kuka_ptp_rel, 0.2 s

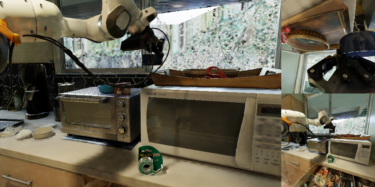R joints -17 33 -1 -52 1 138 -1, 849 -266 444, 74 -23 -63, 30 96 -1, 6. Camera 40 -600 412, 86 48 -16, 48 -88 -3

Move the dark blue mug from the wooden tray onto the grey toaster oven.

PTP_REL {A1 6.24, A2 -2.90, A3 -0.19, A4 -6.32, A5 -1.73, A6 3.37, A7 2.09}
GRIP(0.1)
